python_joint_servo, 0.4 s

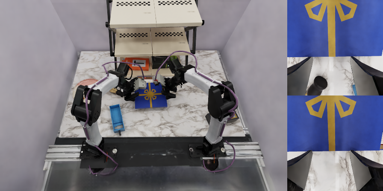R joints 25 109 83 -49 -26 -65, 344 -95 72, 2 51 -86, 100 3 5, 69. L joints -21 105 73 -40 33 62, 339 111 61, 5 -59 -80, -100 -4 -4, 70. Camera -179 54 929, 51 -1 -86, -1 -100 0
right.servo_j([0.428, 1.900, 1.446, -0.849, -0.462, -1.127])
right.gripper.move(0.069)
left.servo_j([-0.359, 1.828, 1.278, -0.695, 0.579, 1.083])
left.gripper.move(0.070)

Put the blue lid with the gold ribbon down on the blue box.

right.servo_j([0.404, 1.922, 1.477, -0.875, -0.482, -1.160])
right.gripper.move(0.070)
left.servo_j([-0.371, 1.880, 1.334, -0.675, 0.573, 1.066])
